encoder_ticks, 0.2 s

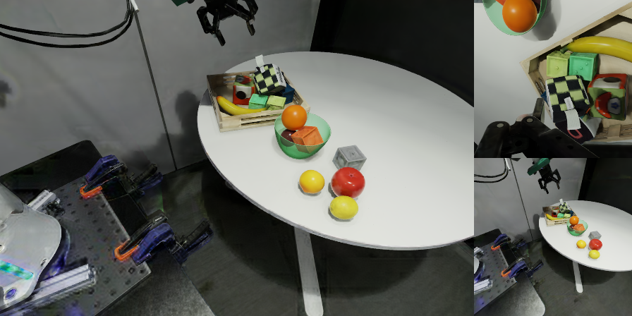R joints 7 16 10 -118 -42 142 18, 625 125 254, 31 -29 -91, -44 80 -41, 88. Camera 155 -377 509, 47 51 -72, 74 -68 1
2123,2234,2164,704,1573,3659,2251,88

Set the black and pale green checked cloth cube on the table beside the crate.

2149,2320,2140,781,1494,3677,2285,88
